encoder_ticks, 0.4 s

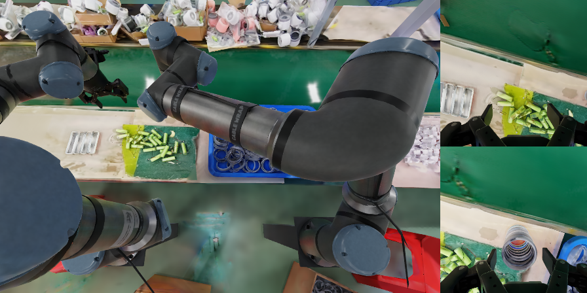R joints -34 -125 -77 -68 90 41, 507 160 106, 0 0 -100, 25 -97 0, 75. L joints -67 -91 -116 -63 90 8, 475 408 154, 0 0 -100, 26 -97 0, 88. Camera 67 8 756, 37 0 -93, 0 -100 0
1662,624,1171,1274,3075,2512,75,1288,1009,732,1331,3073,2139,88

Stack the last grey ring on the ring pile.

1670,667,1221,1182,3071,2519,87,1288,1009,732,1331,3073,2139,88
